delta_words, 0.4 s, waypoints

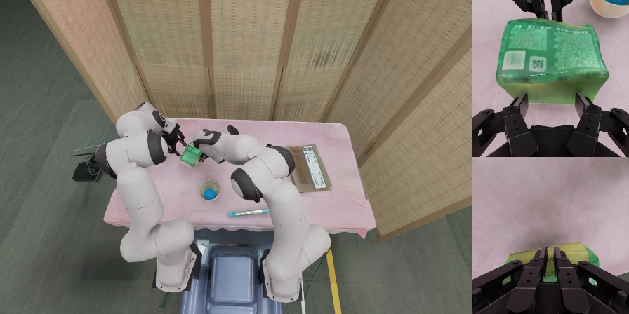R -185 1164 697, -55 83 5, -44 -24 -86, 10. L -301 1154 749, 47 86 -21, -40 0 -91, 60. Camera 1248, 1 85 52, 100 -1 0

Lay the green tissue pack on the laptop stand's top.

R right 58 up 4 near 3 tipaway 1 ccw 2 open 1 L right 66 down 1 near 7 ccw 2
